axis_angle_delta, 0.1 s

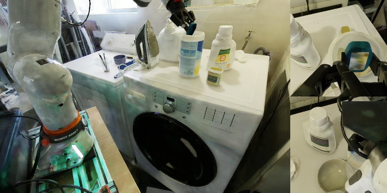R 644 49 231, 5 -74 -67, -100 -6 0, 43. Camera 90 -485 361, 38 73 -56, 86 -50 -8

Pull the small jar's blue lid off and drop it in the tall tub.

position: 0.1 0.1 -0.1; rotation: -0.18 0.88 -0.43 0.2; gripper: 0.8
